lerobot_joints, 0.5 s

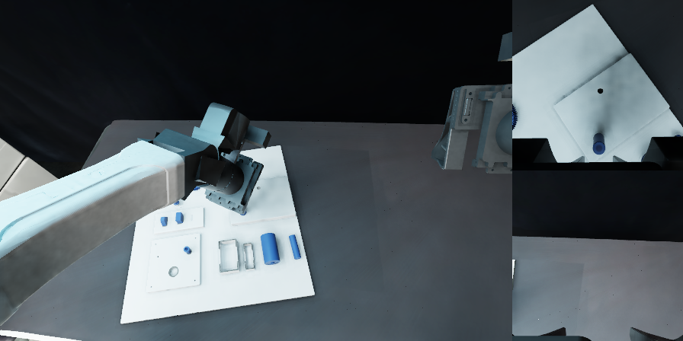R joints 0 73 72 -41 0 0, 342 -253 233, 74 -1 -67, -1 -100 0, 73. L joints -23 97 68 -37 0 0, 327 112 78, 38 -16 -91, -39 -92 0, 32. Camera 90 9 561, 56 12 -82, 7 -99 -9
{"right_j1.pos": -0.3, "right_j2.pos": 73.3, "right_j3.pos": 72.1, "right_j4.pos": -41.0, "right_j5.pos": 0.3, "right_j6.pos": -0.1, "right_grip.pos": 99, "left_j1.pos": -23.0, "left_j2.pos": 96.9, "left_j3.pos": 67.9, "left_j4.pos": -36.7, "left_j5.pos": -0.2, "left_j6.pos": 0.3, "left_grip.pos": 43}

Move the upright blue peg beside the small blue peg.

{"right_j1.pos": -0.3, "right_j2.pos": 73.3, "right_j3.pos": 72.1, "right_j4.pos": -41.0, "right_j5.pos": 0.3, "right_j6.pos": -0.1, "right_grip.pos": 99, "left_j1.pos": -23.1, "left_j2.pos": 98.3, "left_j3.pos": 67.4, "left_j4.pos": -35.2, "left_j5.pos": -0.2, "left_j6.pos": 0.0, "left_grip.pos": 43}
